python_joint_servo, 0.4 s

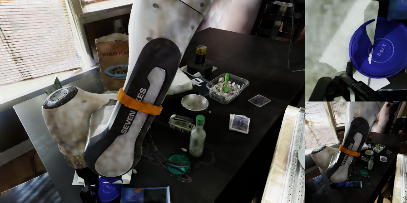R joints 26 49 11 -102 -15 149 10, 510 384 3, 0 0 -100, -62 79 0, 82. Camera 191 501 540, 50 -62 -60, -80 -60 -5
arm.servo_j([0.457, 0.857, 0.190, -1.775, -0.269, 2.602, 0.170])
arm.gripper.move(0.082)

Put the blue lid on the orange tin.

arm.servo_j([0.440, 0.770, 0.212, -1.807, -0.252, 2.546, 0.158])
arm.gripper.move(0.069)
